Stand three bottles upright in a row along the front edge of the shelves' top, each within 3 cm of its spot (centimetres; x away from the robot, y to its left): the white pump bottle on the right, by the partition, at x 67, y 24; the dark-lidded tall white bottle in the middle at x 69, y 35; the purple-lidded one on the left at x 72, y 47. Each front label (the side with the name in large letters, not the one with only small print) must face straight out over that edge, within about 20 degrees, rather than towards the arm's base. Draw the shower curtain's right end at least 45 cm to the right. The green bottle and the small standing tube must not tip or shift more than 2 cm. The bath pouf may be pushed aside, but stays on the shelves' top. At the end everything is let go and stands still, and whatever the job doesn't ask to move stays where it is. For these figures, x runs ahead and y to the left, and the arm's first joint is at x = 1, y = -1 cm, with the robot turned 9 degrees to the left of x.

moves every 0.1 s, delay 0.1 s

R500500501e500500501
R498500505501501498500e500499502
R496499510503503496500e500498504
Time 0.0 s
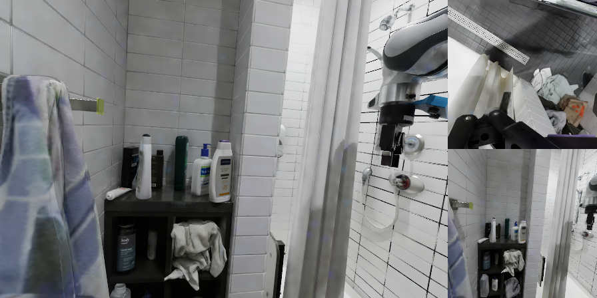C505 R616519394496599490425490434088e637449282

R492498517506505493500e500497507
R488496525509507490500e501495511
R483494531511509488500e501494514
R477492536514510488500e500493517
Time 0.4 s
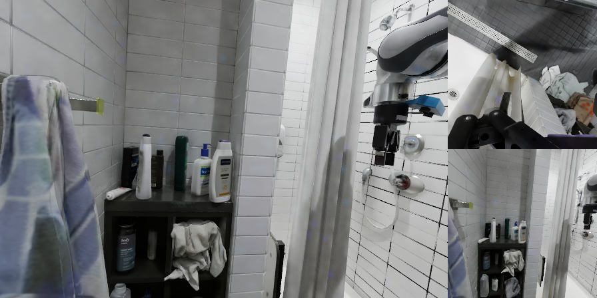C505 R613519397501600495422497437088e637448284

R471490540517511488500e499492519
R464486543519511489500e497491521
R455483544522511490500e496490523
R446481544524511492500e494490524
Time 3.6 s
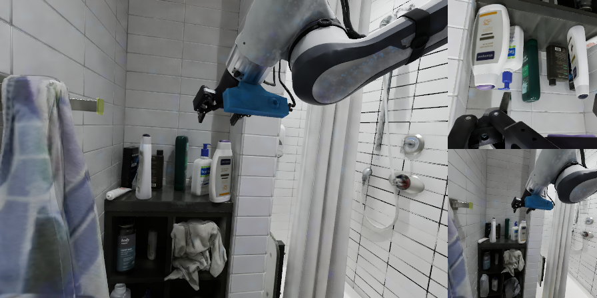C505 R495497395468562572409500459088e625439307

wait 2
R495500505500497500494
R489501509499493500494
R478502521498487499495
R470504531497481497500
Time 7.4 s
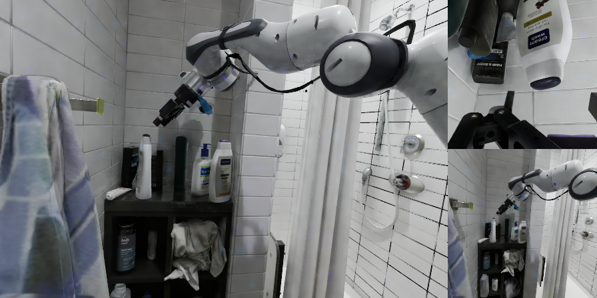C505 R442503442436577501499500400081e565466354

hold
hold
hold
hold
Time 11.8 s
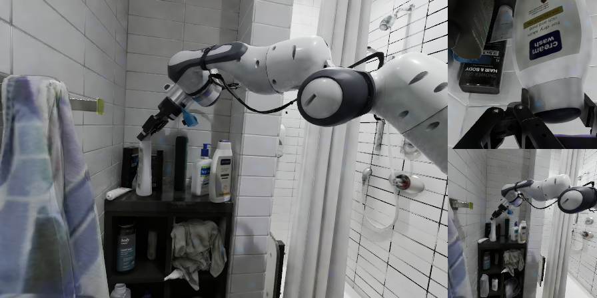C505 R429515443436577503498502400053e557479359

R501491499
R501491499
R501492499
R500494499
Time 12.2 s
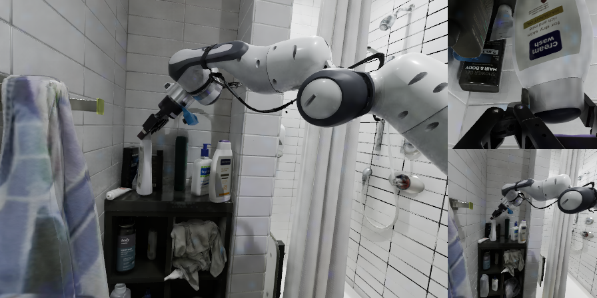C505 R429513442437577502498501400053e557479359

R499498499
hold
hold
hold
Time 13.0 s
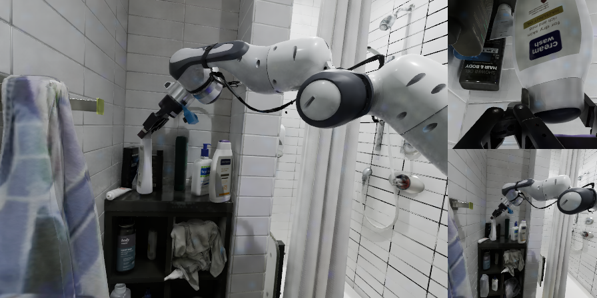C505 R429513442437577502499501400053e557480360

hold
hold
hold
hold
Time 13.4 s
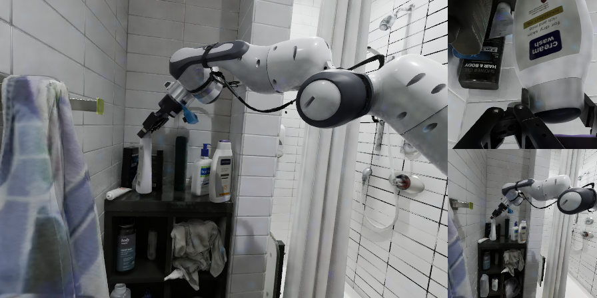C505 R429513442436577501498500400053e557479359

hold
R504500501500505500490
R508499501500511500490
R515499501500520500490
R522499499500526499490
R529499496500532498490
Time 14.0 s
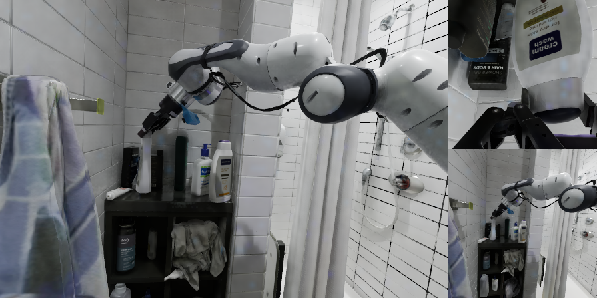C505 R429513444435576508487499401053e558477357

R536499495500536498490
R539500494501537498490
R541500494501536498490
R540501494501534498490
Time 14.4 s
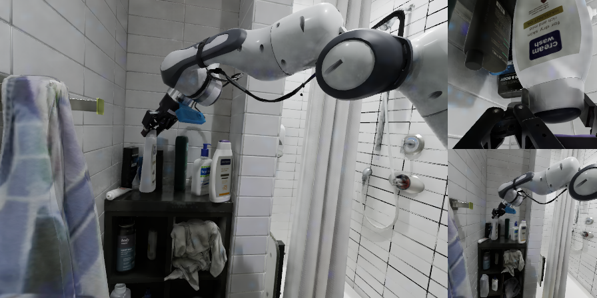C505 R436512445444576532449499414053e559466344

R539500496501533499490
R537499498501533499490
R535498499501534500490
R534497500502535500490
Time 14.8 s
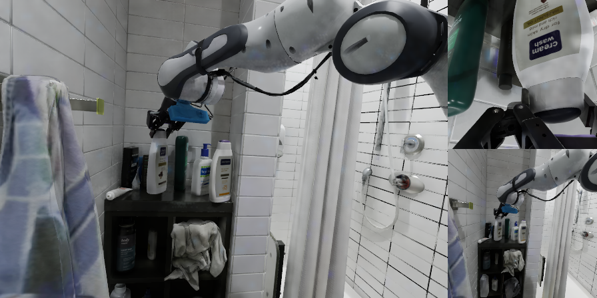C505 R444512445457578547425499433053e559462335

R534497500502536499490
R534498501502538498490
R534498504503540498490
R532497506504540497490
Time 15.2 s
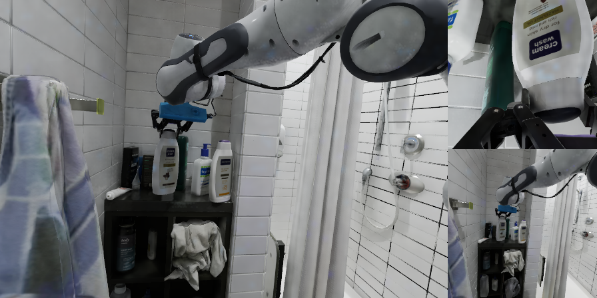C505 R455513444480579557404497471052e557462327

R529494509505539497490
R526492511506536496490
R524491513507534496490
R523492514507531496490
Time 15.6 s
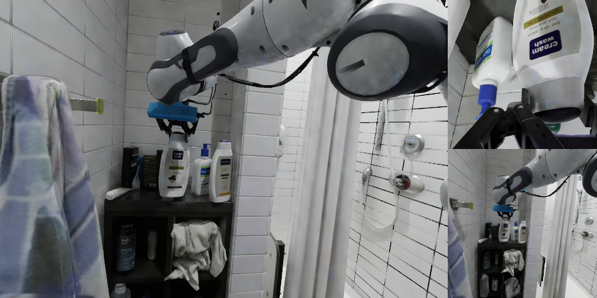C505 R464514444504581559400498509052e552467325

R521493516507528496490
R517496516507522496490
R513499516506516496490
R508502512506510496490
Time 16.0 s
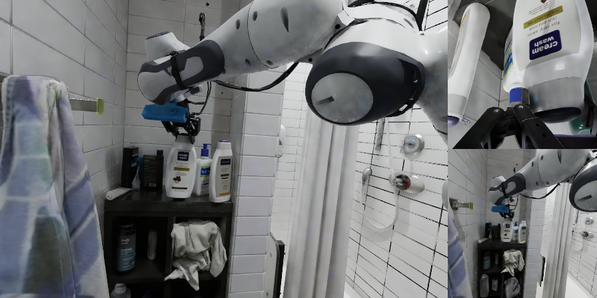C505 R469515445518580557405499531052e548473328

R505504509505506496490
R502501506504503497490
R502496505504502497490
R502494504503501497490
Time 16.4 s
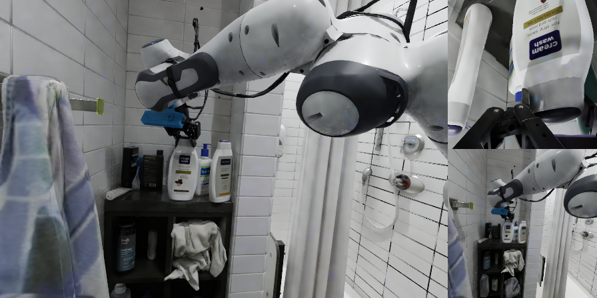C505 R470518447522579558407499537052e546476329

R503494504503501497490
R503494505503501497490
R503494505503501497490
R503494505503501497490
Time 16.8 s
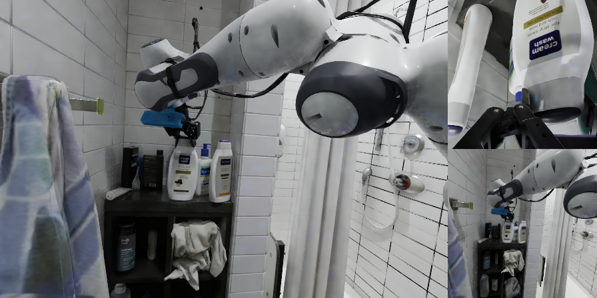C505 R470518447523579558407499537052e546476330

R502495504503500498490
R501496503
R501498501
hold
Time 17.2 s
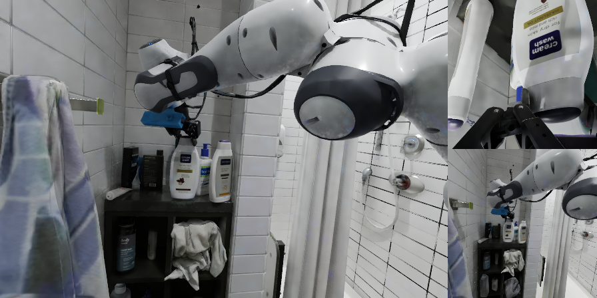C505 R471517448524577559407500538052e546477330

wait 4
R499502499
R499504499
R499506499
R500507499
R500506500
R500505500
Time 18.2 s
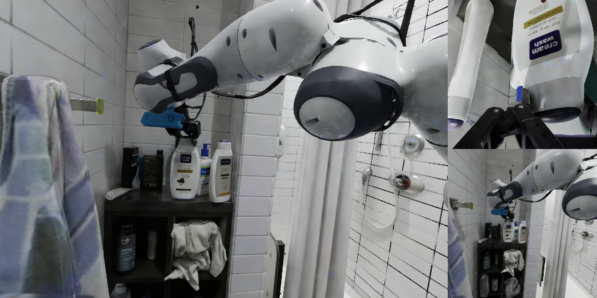C505 R471517448525576559407501538052e546477330

R500503500500500500529
R500503500500500500529
R500502499500500501529
R499503498499500501521
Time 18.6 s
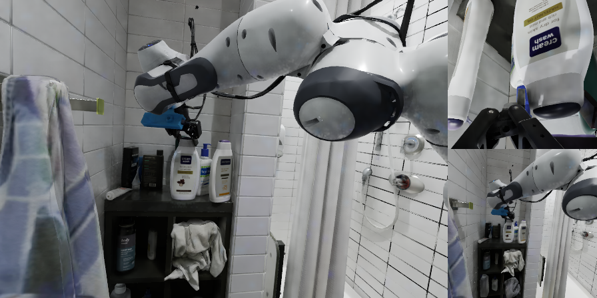C505 R471517449525576560407501538065e546477330

R497500493498500501512
R496494488
R495485481
R495478475
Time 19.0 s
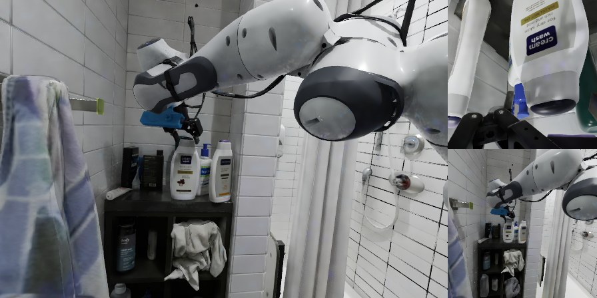C505 R470515448524575561407499537081e546477329

R501477472498502499484
R507478472499502498484
R520486474501504497488
R533494475502505497500
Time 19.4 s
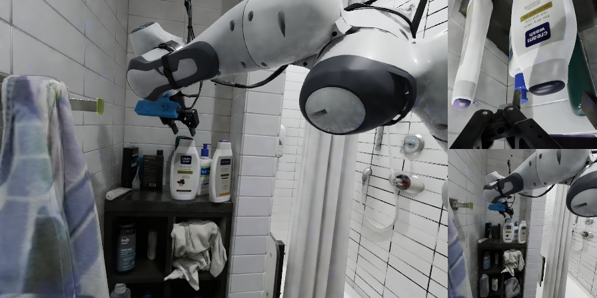C505 R468507442524574563407499537066e547474326

R544505478502506497500
R549514481502506497500
R549523487502506498500
R547528492502506498500
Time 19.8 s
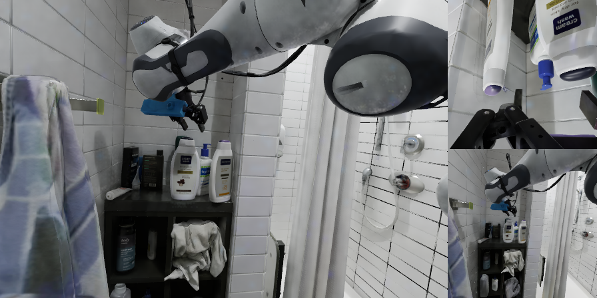C505 R479504438532567567410500543065e550469317

R543532496502505498500
R540532499503505498500
R533529500502505499500
R527525500501504499500
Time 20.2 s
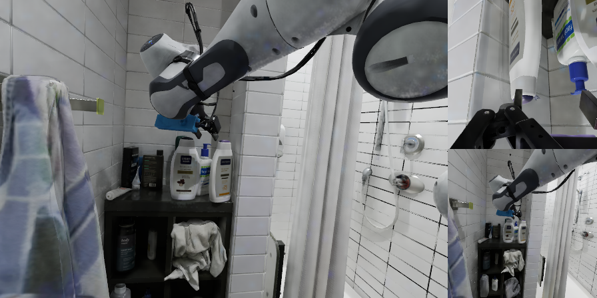C505 R491511438538562568413500549065e553466310

R517517499
R510510498
R505506498
R502504497
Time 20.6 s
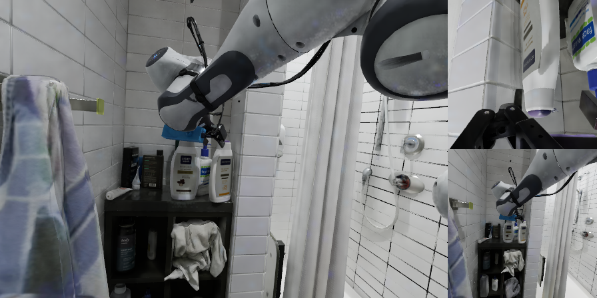C505 R496515439541561568414501551065e553466308

R502503497
R502503497
R501503498
R501502498
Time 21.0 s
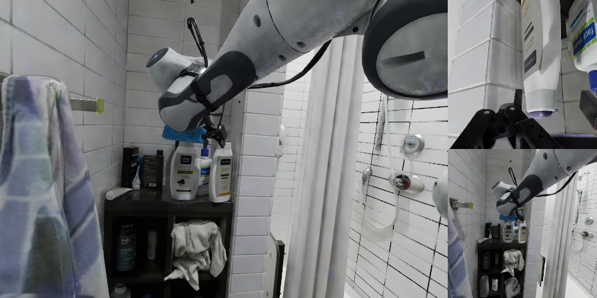C505 R496515438541561568414501551065e554466308

R500501499
R500501499
hold
hold
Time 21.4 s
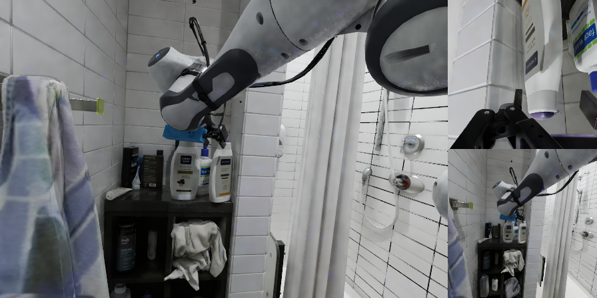C505 R496515438541562567414501551065e554465308

R499502499
R499502500
R499501500
hold
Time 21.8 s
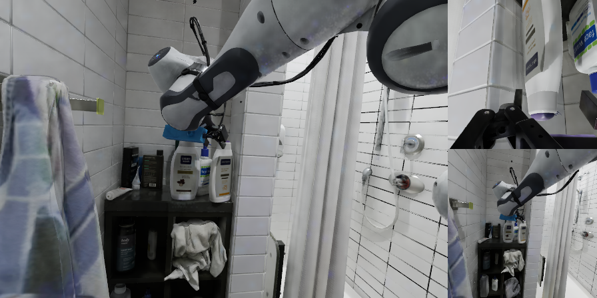C505 R496516438541562567414501551065e554465308

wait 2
R504505507
R509511512
R514519521
R518524527
R518524528
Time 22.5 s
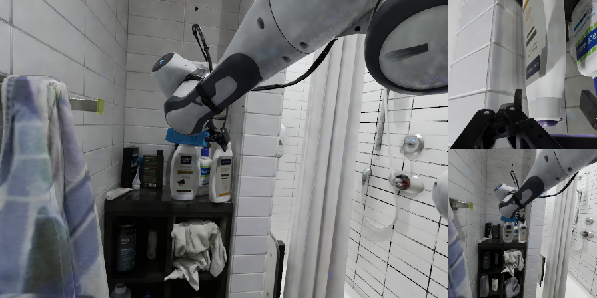C505 R499519441540562567414501551065e554465309

R516522526
R512517521
R509513517
R505507512
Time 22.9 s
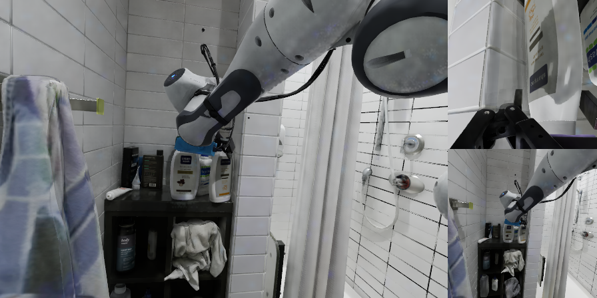C505 R504526448540563567414501551065e554465312

R503503508
R502501506
R501500505
R502500505
R502500505
R502500505502501499460
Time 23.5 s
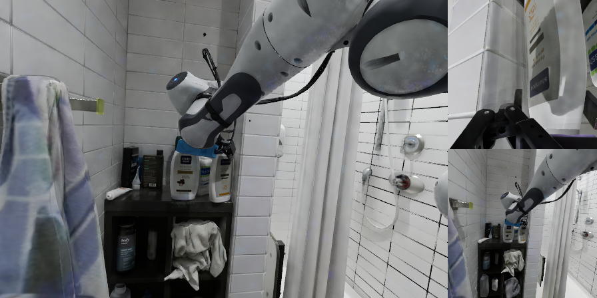C505 R504527449540563567414501551065e553465313

R501500505502501499460
R500500504501500499460
R499500502501500499460
R499499501501500499460
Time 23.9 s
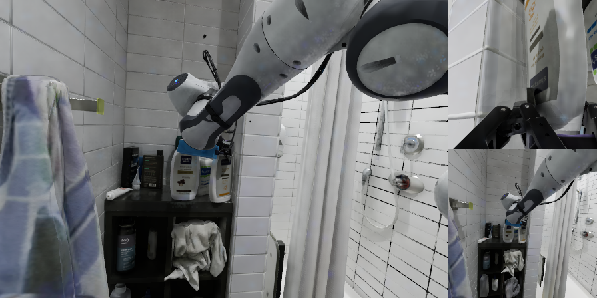C505 R505527450540562567414500551038e553466313

R499499501501500500466
R499499500500500500467
R499499500500500500467
hold
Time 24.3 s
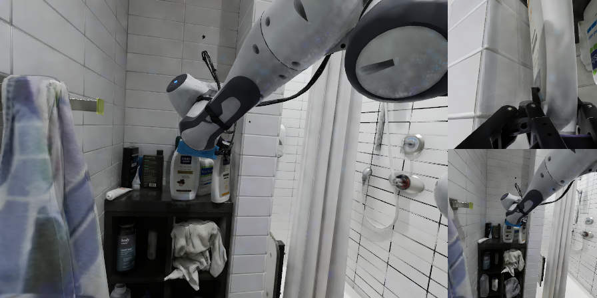C505 R504527450541562568414501551033e553466313

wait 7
R500495500
R500491500
R500486500
R501482499
R503483498
R504485497
